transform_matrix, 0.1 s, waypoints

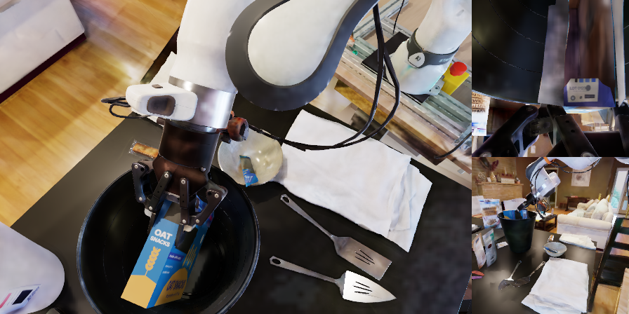R 821 -23 293, 68 35 -65, -46 89 0, 40. Camera 816 124 737, -30 -34 -89, -74 67 0
matrix: -0.580 -0.456 0.675 0.821 -0.294 0.890 0.348 -0.023 -0.760 0.003 -0.650 0.293; gripper: 0.040

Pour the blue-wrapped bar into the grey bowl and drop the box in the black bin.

matrix: -0.573 -0.447 0.687 0.817 -0.302 0.895 0.330 -0.025 -0.762 -0.018 -0.647 0.267; gripper: 0.039
